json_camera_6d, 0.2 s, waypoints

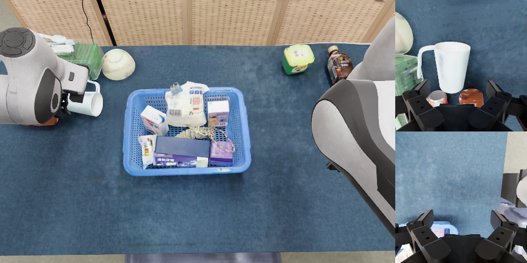R 265 28 593, 1 46 89, 2 89 -46, 85. L -370 -98 841, -12 20 97, -12 97 -21, 85. Camera 846, 0 -43 -90
{"right": {"position": [0.265, 0.028, 0.593], "rotation": [1.000, -0.028, -0.002, 0.023, 0.887, -0.460], "gripper": 0.085}, "left": {"position": [-0.370, -0.098, 0.841], "rotation": [0.985, 0.146, 0.096, -0.123, 0.970, -0.212], "gripper": 0.085}}

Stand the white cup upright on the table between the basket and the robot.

{"right": {"position": [0.265, 0.028, 0.593], "rotation": [1.000, -0.028, -0.002, 0.023, 0.887, -0.460], "gripper": 0.085}, "left": {"position": [-0.375, -0.107, 0.867], "rotation": [0.982, 0.170, 0.081, -0.153, 0.971, -0.182], "gripper": 0.085}}
